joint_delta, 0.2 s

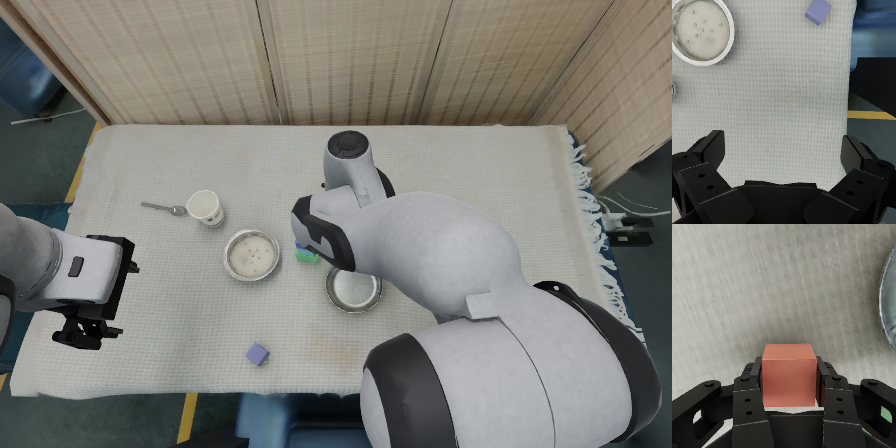R joints 9 36 9 -108 -9 143 79, 605 -67 36, 0 -1 -100, -98 19 0, 33. L joints 1 -41 0 -153 0 113 45, 332 256 319, 2 -1 -100, -100 -2 -2, 85. Camera 240 -74 858, 40 3 -91, 7 -100 0

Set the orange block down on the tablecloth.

R495511503509499502484467
